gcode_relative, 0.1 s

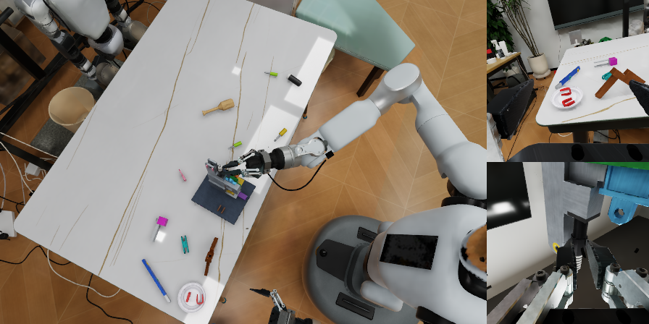R 615 -13 209, 73 63 25, -64 77 -5, 17. L 399 313 139, 100 9 -3, 8 -97 -24, 102. Camera 450 205 1100, 13 -28 -95, -91 -41 0

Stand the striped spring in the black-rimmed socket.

T1 G91 G1 X1.0 Y1.0 Z-1.4 A0.0 B0.0 C0.0 S0.0
